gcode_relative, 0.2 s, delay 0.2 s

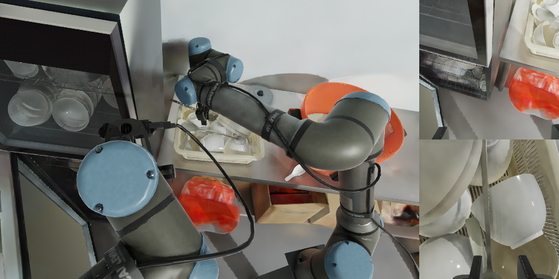R 603 -13 174, -23 -12 -97, -88 45 15, 34. L 262 232 430, 46 1 -89, 0 -100 -1, 88. Camera 5 184 932, 54 -21 -82, -21 -97 11

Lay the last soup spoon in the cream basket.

T1 G91 G1 X-14.3 Y-39.9 Z5.9 A1.8 B-0.9 C5.0 S33.5
